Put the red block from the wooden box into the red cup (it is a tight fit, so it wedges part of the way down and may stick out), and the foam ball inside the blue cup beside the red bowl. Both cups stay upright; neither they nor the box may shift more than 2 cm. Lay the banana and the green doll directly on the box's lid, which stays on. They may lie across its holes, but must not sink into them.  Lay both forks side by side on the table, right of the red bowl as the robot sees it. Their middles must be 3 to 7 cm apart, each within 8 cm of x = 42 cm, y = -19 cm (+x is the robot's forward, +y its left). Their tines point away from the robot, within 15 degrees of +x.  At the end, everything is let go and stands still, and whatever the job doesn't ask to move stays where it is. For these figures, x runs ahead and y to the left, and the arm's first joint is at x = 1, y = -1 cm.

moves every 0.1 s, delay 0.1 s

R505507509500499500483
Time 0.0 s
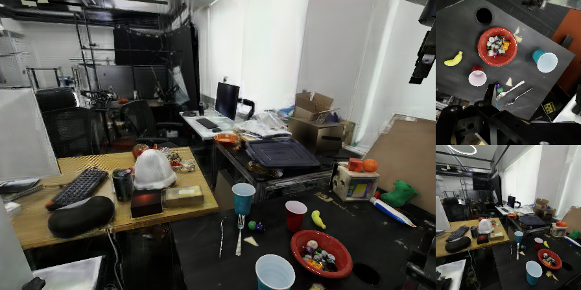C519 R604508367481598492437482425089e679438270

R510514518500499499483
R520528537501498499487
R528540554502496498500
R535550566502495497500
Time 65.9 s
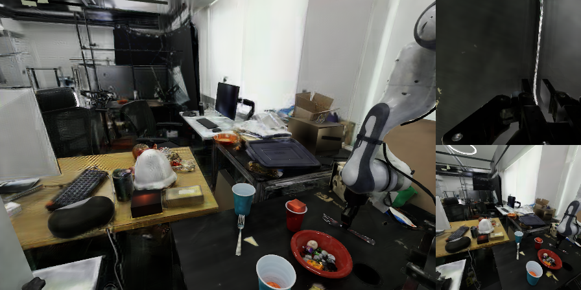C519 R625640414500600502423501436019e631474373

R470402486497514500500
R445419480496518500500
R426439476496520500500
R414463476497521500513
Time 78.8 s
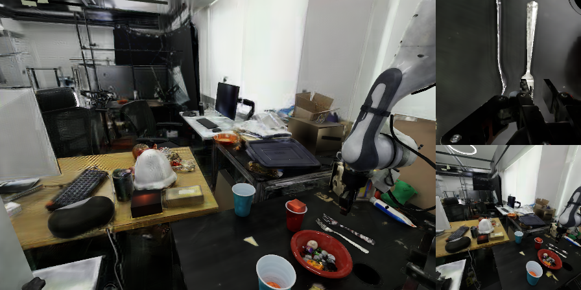C519 R616617407500600500424500435024e626454358

R514412496500501500540
R513431496500502500540
R509460495500502500537
R505481497500501500528
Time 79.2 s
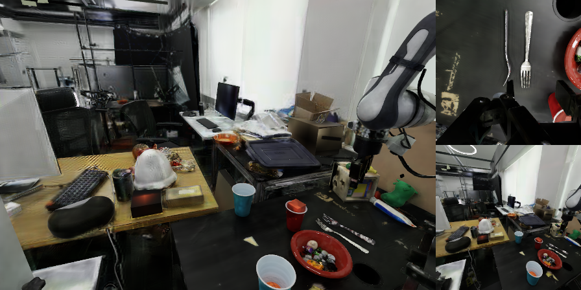C519 R619591407500600499423500436056e633437339

R502495499501501500520
R501501501501500499511
R500502503
R500501505
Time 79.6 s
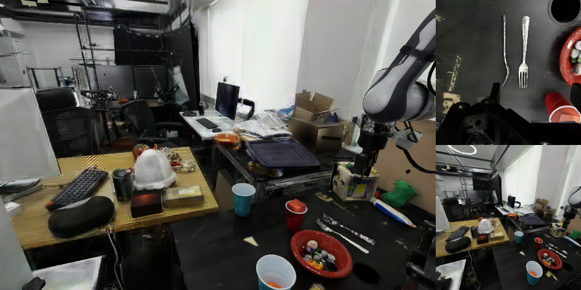C519 R620588405500600499423499436080e635434335

R500500506
R500500506
R500500506
R499501505
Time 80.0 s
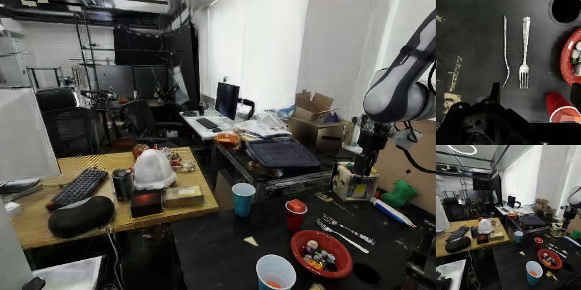C519 R620588405500600499423500436080e635434335

R499501504
R500502503
R500502502
R500502501
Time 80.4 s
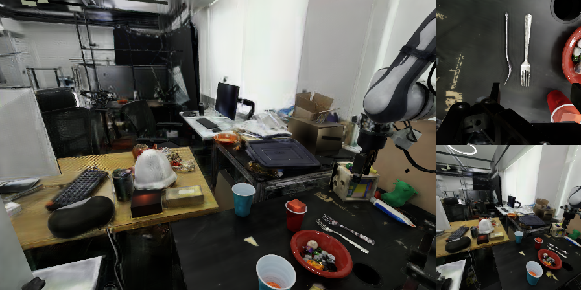C519 R620587406500600500423500436080e635434335

R500502501
hold
hold
hold
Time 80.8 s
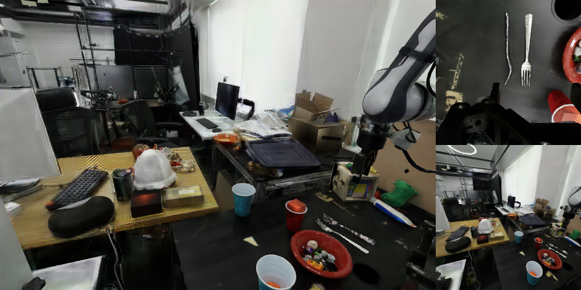C519 R620588407500600500423500436080e635434336

hold
hold
hold
hold
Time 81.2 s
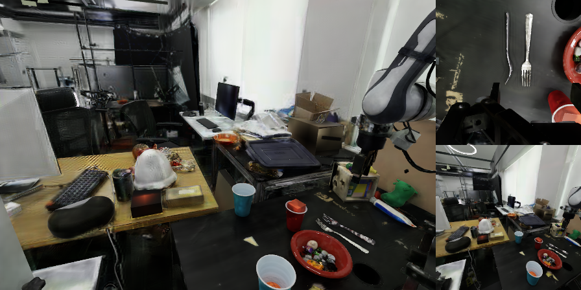C519 R620588407500600500423501436080e634434336

hold
hold
hold
hold
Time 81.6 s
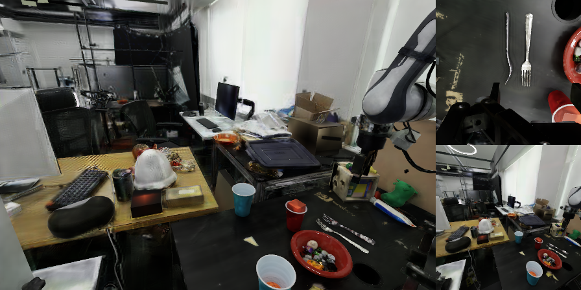C519 R620588407500600500423501436080e634434336

hold
hold
hold
hold
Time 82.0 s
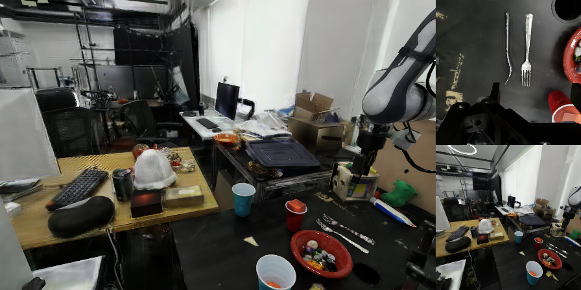C519 R620588407500600500423501436080e634434336

done
